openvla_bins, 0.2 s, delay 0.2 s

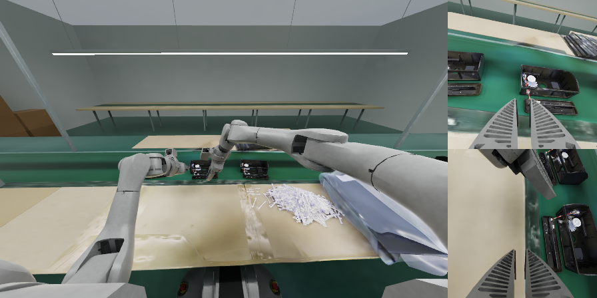R -93 169 769, -38 71 59, -4 -65 76, 18. L -245 129 817, 7 21 98, 98 -18 -3, 24. Base. Camera 595, 0 -89 -46

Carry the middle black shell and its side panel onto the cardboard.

128 128 128 128 128 128 37 128 128 128 128 128 128 50 136 128 128
